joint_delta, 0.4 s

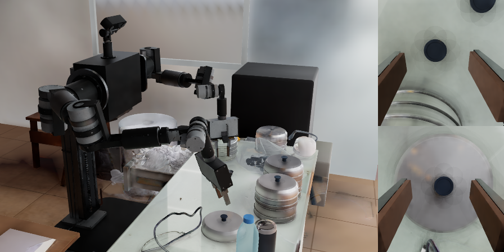R joints -3 51 15 -52 91 82 -33, 698 -500 127, 23 24 -94, 71 -71 0, 44. L joints -3 112 155 43 107 102 -9, 564 -19 67, 7 -8 -99, -81 -58 -1, 46. Camera 1021 -1742 852, -32 88 -34, 94 34 0

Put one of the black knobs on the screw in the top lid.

R500500500500500500500501 L509500507497503490503499
